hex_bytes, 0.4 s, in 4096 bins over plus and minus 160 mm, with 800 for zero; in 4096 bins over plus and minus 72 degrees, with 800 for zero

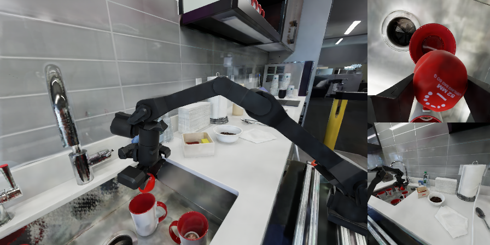R -127 320 382, -16 99 4, 38 3 92, 44. Camera 349, -1 31 95, 100 4 0

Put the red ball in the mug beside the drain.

8987EE9F58038038038E7
